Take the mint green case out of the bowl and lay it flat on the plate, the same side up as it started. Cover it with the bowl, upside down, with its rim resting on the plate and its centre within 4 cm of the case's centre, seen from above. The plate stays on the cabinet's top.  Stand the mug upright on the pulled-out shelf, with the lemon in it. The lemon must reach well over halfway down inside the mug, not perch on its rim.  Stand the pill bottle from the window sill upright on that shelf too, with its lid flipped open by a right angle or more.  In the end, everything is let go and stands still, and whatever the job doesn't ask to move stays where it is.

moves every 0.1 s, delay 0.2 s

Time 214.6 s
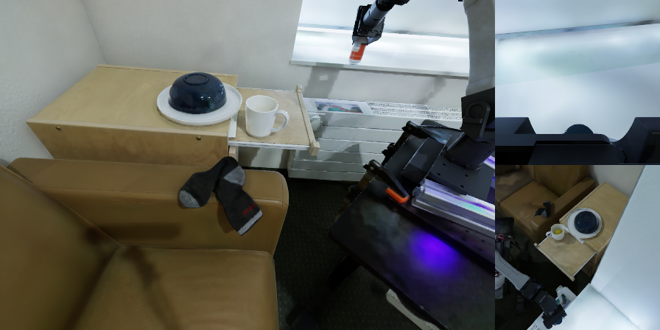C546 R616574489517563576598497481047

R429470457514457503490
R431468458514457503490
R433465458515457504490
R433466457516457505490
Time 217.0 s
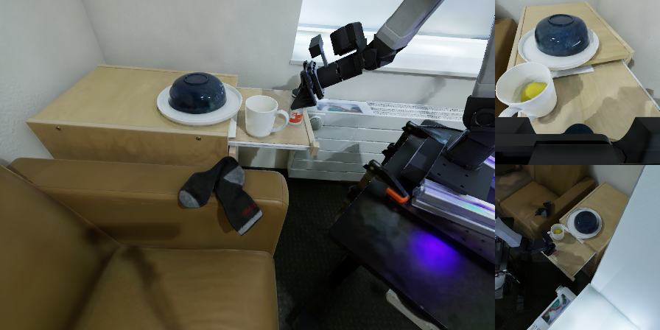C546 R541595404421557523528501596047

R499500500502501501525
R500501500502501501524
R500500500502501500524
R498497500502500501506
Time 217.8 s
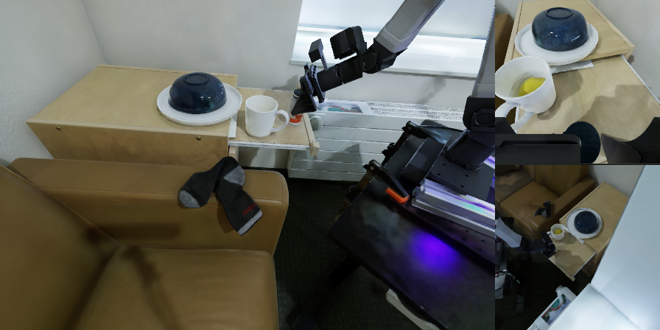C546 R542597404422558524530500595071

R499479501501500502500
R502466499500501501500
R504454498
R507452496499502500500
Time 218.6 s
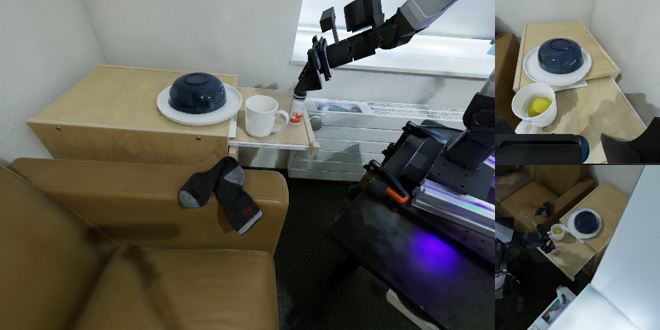C546 R541578405420552530533497594071

R506493497491533496500
R508495499492537497500
R511498501491541496500
R512498503492543497500
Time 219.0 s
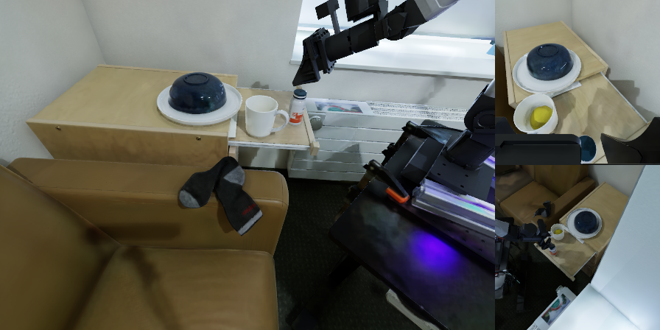C546 R540573403429556544553501585071

R511495505493544497500
R511493506494544498500
R511496505494544497500
R513502502493544496500
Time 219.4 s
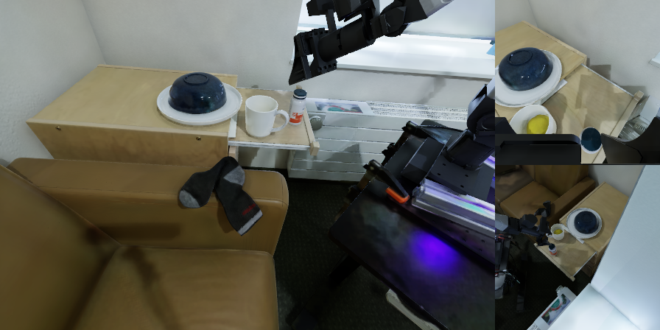C546 R539572401450560562580505560071

R515510499492544494500
R518515496491544493500
R519516495491544493500
R519515494492544493500
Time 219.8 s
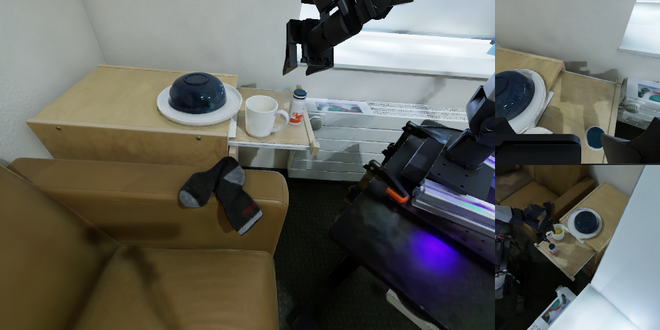C546 R537569402475563574596509525071

R520515493492544492500
R520515491493543492500
R521515489493539492500
R523513488494536491500
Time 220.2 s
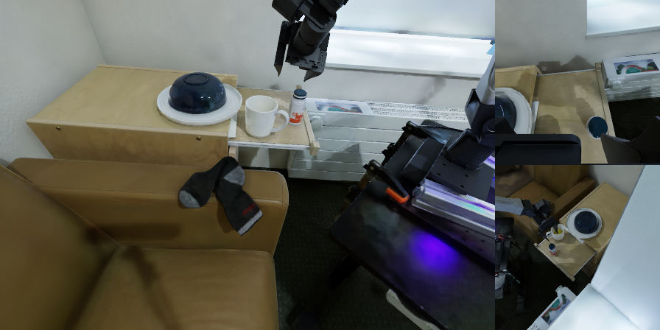C546 R535572402506569572598508484071

R523510488495528491500
R521506490496521492500
R520503491497513493500
R516502494498508494500
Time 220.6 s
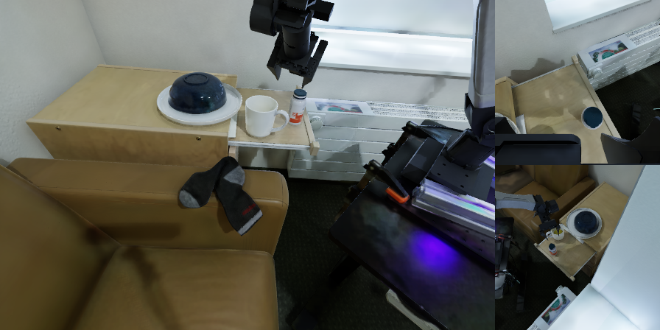C546 R536575401529572563588504454071

R511502496498504495500
R507503498498502496500
R505503499498501496500
R504503499498501496500
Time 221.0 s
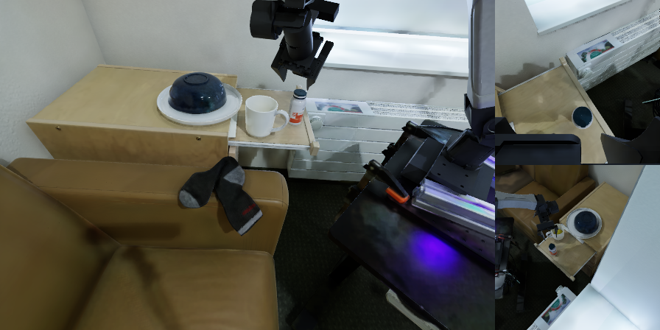C546 R540575399536572559584502446071

R503503499499500497500
R503502499
R502501500
R502500500
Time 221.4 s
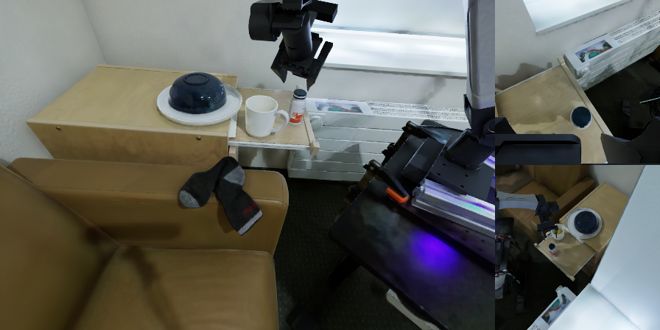C546 R540575399538572559584500446071

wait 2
R502505508499498503491
R503510515497495507491
R501508513497495507500
R500502515497496508495
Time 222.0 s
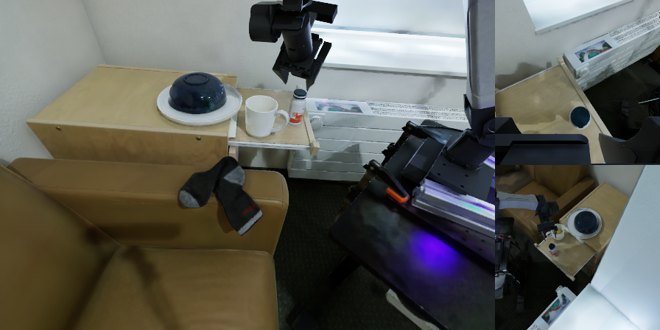C546 R541577399539572558585498447061

R495495514498496510490
R496495510498495509500
R497495506498495507500
R497495506499497506500
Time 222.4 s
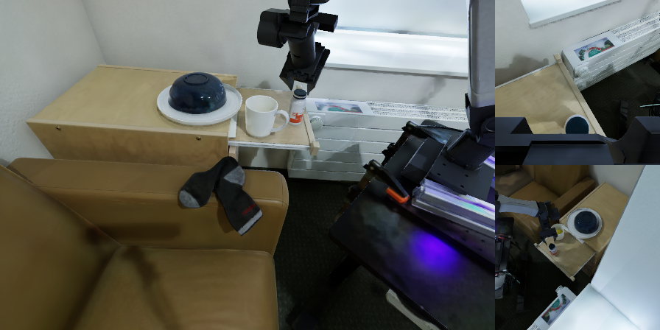C546 R545582403537574556586496449052

R496495505499498506500
R497496505499498505500
R499497505499499505500
R500497505499499504500
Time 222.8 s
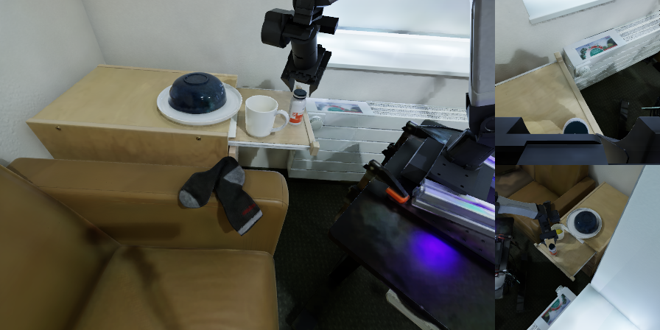C546 R546584404535575556587496451054

R499497504499499504500
R497495502500499504500
R496495501500499505500
R496494501500499504500
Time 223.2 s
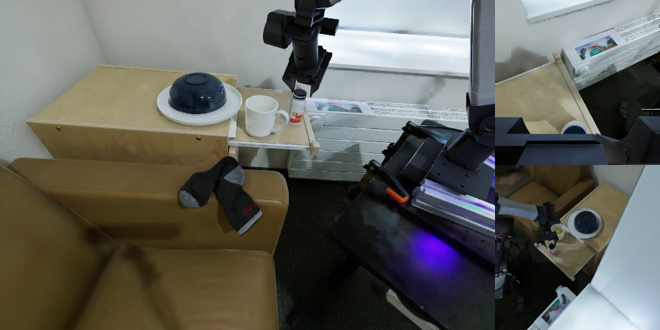C546 R547585405535576555587495451054

R496493501500499504500
R495492501500500505500
R495492501500500505500
R496492501500500505500
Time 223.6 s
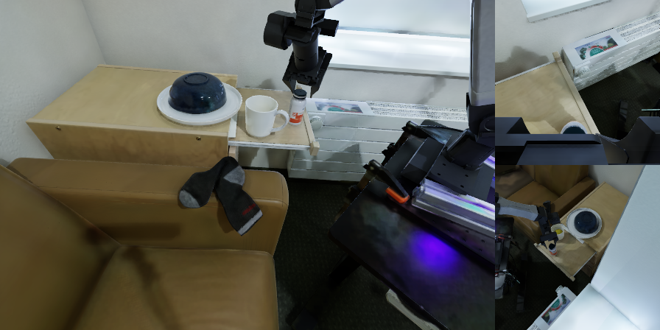C546 R548585405535576555587495452054

R497493502500500504500
R498496501
hold
R500502499
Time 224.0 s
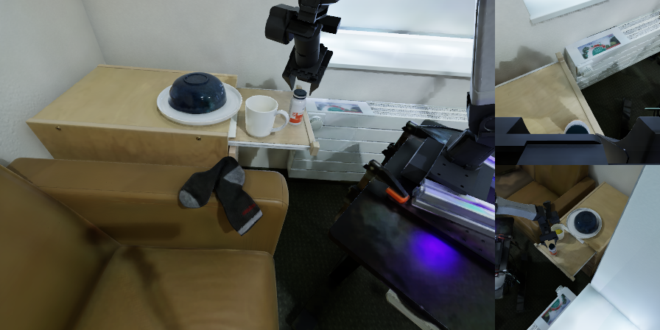C546 R546583405531577555588499452054

R501502499
hold
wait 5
R500501500500500499460
R500501500500500499460
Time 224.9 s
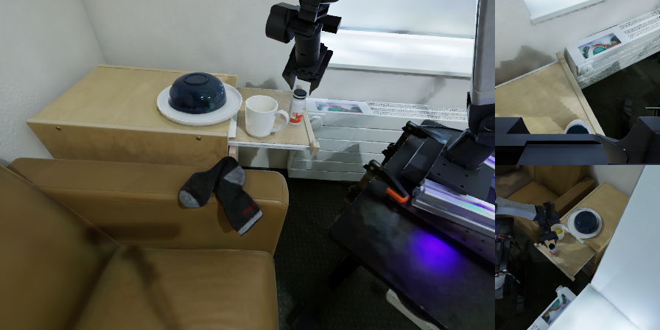C546 R546583405531578555588499452054

R500501500500500499460
R500501500500500499465
R501501500500500499465
R501501500500500499465
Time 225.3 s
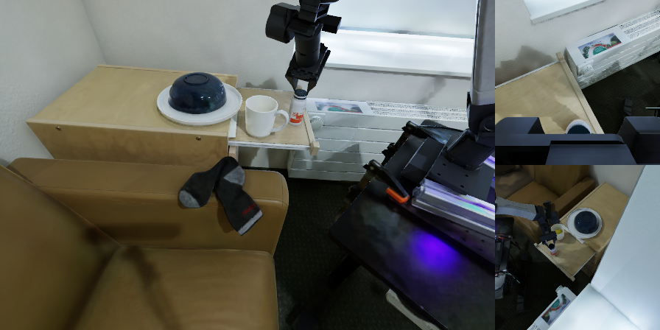C546 R546583405531578555588499452035

R501497500495502502490
R501494500489504506490
R501490501484506509490
R500488502482507511490
R499488499481507512490
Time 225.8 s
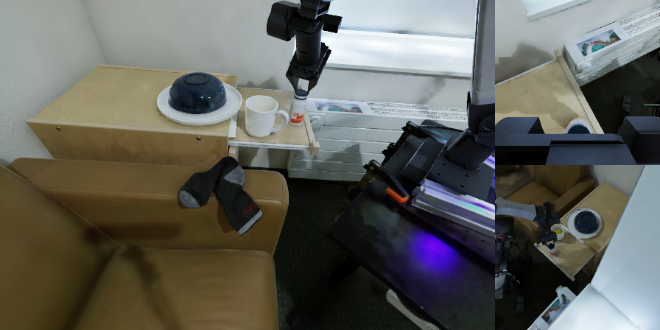C546 R547583405530581550587498450035

R499491495480506513490
R499495492479506513490
R499497492479506514490
R497496494480506514490
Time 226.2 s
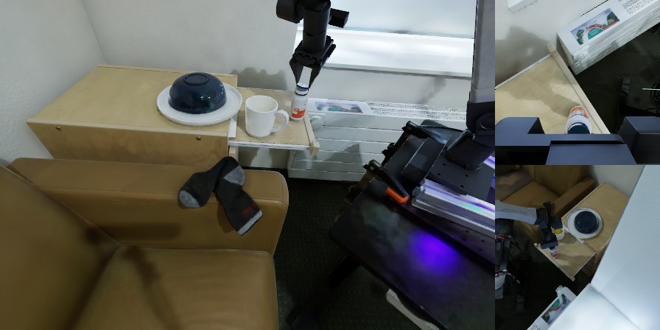C546 R547579407524591533582500442035

R496498494480506515490
R496499495481506515490
R497499494481505516490
R497498495481505516490
